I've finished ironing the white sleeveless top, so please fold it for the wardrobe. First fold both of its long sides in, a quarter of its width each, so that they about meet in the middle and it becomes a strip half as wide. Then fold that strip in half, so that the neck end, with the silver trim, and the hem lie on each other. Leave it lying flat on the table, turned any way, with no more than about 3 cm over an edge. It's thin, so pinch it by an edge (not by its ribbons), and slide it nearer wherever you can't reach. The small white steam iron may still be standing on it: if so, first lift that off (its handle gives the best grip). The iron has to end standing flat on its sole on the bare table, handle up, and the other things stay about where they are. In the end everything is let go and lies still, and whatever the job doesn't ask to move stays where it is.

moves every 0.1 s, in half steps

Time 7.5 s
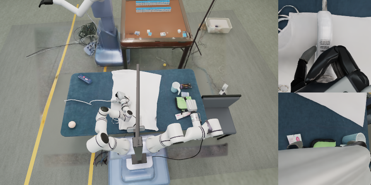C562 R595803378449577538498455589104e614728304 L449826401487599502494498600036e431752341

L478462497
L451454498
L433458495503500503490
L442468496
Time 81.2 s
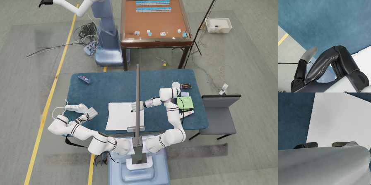C562 R492804368497600502404498472033e546703355 L393820354505597478560514578034e383710311

R529496505
R531496504
R534500506
R525498504
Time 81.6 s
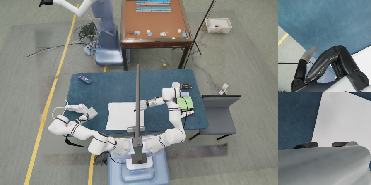C562 R498804369497600502404498472033e550703355 L393820354505597478560514578034e383710311

R520498502
R515498501
R515500501
R513500502
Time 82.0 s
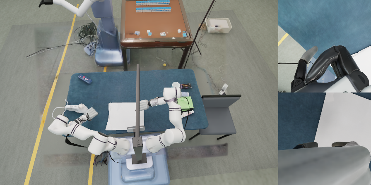C562 R501804370497600502404498472033e552703355 L393820354505597478560514578034e383710311

R515500501
R515498501
R509500501
hold
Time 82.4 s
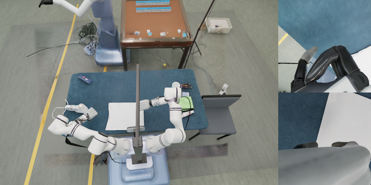C562 R504804370497600502404498472033e553703355 L393820354505597478560514578034e383710311

hold
hold
hold
hold
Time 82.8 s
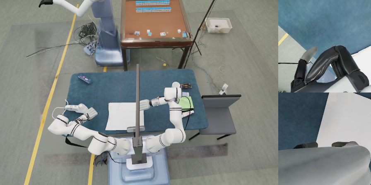C562 R503804370497600502404498472033e553703356 L393820354505597478560514578034e383710311

hold
hold
hold
hold
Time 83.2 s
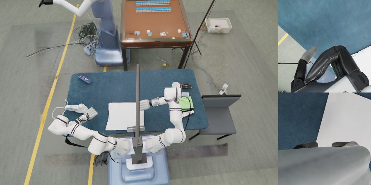C562 R503804370497600501404498472033e553703356 L393820354505597478560514578034e383710311

hold
hold
hold
hold
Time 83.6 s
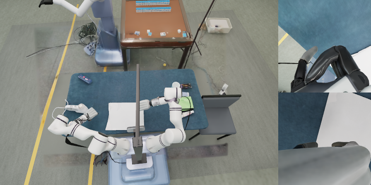C562 R503804370497600501404498472033e553703356 L393820354505597478560514578034e383710311

done
